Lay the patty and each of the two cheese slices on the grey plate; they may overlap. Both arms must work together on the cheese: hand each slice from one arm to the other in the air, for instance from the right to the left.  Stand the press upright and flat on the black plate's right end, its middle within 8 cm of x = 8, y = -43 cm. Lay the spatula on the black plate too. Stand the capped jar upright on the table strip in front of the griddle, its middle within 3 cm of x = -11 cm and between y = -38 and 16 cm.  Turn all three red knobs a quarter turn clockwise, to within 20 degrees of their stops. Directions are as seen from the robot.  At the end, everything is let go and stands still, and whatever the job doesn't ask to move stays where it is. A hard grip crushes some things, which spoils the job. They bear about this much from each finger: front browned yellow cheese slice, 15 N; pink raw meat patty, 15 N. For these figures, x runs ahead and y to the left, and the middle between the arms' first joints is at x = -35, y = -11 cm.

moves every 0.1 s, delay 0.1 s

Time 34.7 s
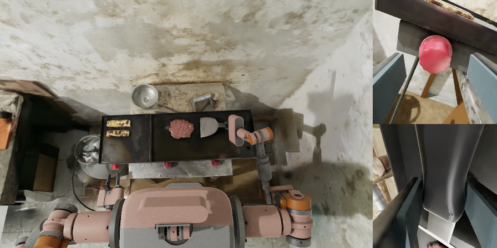C570 R553801357478583552506554416030e599788260 L397819291497517598594467509052e330762210

R487517501
R483518501
R472511499
R462505496
R458502495
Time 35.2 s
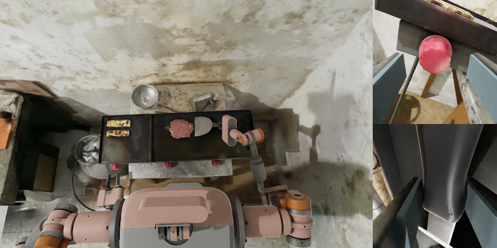C570 R543806358478581554504556417031e594789258 L397819291497517598594467509052e330762210

R457501495
R456501495e468499502
R456501495e470498503
R460501495499499501490
R464501497
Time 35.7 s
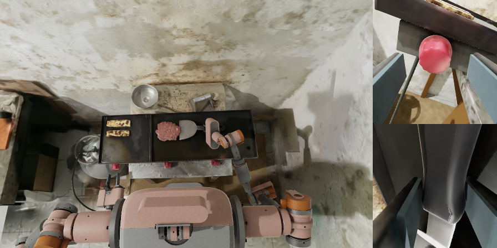C570 R522808354478582552504554416031e579789259 L397819291497517598594467509052e330762210

R469501498
R472500497e493497510
R473501497e497497512
R474501499501499500490
R473501499
